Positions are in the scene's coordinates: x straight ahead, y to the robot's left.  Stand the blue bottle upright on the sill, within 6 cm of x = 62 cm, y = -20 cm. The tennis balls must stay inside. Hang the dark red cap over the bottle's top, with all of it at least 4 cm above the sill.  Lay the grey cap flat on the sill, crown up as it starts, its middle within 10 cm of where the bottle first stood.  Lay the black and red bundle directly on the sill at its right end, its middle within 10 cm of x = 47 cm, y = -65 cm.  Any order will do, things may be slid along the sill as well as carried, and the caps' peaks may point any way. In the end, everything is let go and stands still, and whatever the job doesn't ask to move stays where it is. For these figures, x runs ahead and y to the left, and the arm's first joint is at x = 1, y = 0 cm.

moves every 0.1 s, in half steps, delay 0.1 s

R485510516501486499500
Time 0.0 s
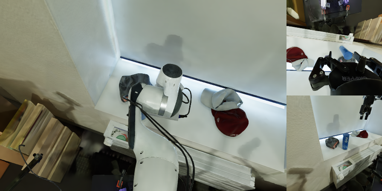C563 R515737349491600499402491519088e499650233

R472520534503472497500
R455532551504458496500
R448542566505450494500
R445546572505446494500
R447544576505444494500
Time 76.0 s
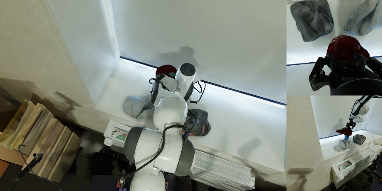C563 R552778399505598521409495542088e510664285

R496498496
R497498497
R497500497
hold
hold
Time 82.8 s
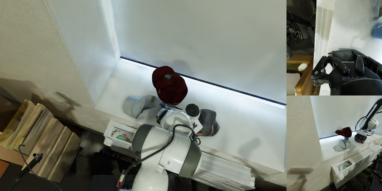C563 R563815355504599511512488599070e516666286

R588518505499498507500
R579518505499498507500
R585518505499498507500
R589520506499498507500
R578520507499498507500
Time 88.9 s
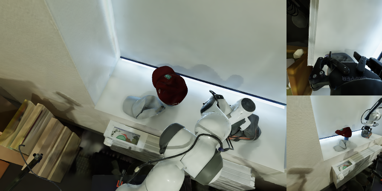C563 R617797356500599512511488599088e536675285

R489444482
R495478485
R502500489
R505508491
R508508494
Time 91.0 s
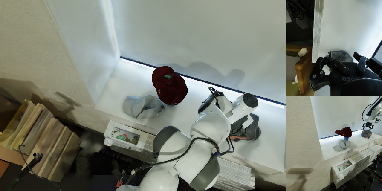C563 R615787354502600510512490599088e530668281

hold
hold
hold
hold
hold
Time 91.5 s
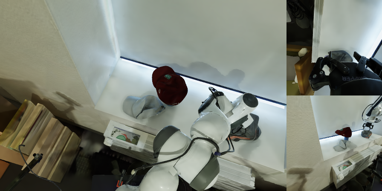C563 R615787354502600510512490599088e530669281

hold
hold
hold
hold
hold
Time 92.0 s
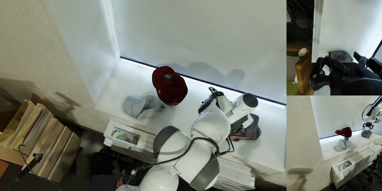C563 R615787354502600510512490599088e530669281

hold
hold
hold
hold
hold
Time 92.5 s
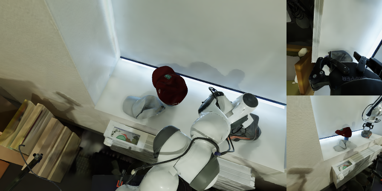C563 R615787354502600510512490599088e530669281

done
